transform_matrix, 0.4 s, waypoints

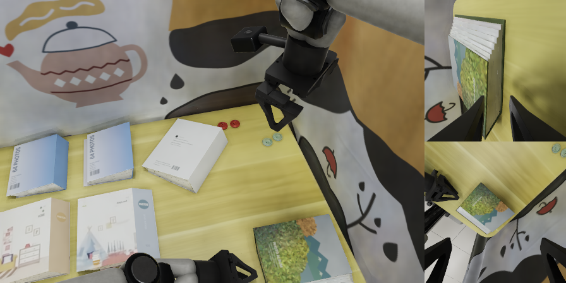R 404 -142 365, 0 3 -100, 67 -74 -3, 89. L 261 -59 36, 0 -84 -54, 1 54 -84, 25. Camera 31 66 791, 61 -13 -78, -21 -98 0
right matrix: 0.742 0.670 -0.001 0.404 0.670 -0.742 0.033 -0.142 0.021 -0.026 -0.999 0.365; gripper: 0.089
left matrix: -1.000 0.012 -0.002 0.261 0.008 0.544 -0.839 -0.059 -0.009 -0.839 -0.544 0.036; gripper: 0.025

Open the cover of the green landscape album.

left matrix: -0.997 0.074 0.014 0.256 0.029 0.544 -0.838 -0.094 -0.069 -0.836 -0.545 0.027; gripper: 0.024
